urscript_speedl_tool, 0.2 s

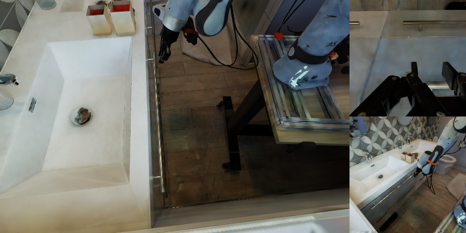R -61 549 583, -32 95 -3, 9 0 -100, 37. Camera 435, 0 89 45, 100 0 0

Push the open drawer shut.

speedl(in_tool([0.041, -0.001, -0.063, 0.02, 0.11, 0.00]), a=5)
rq_move(53)
